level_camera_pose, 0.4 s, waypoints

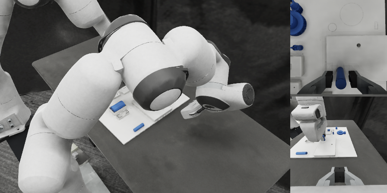R 189 817 776, -47 70 53, 75 0 66, 0. L -22 874 869, 1 100 0, 66 0 -75, 30. Camera 922, 0 71 71, 100 0 0
R547704444453570553575500566000 L494719467501600500566500425030

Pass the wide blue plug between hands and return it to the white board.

L489710474496600496566500425032
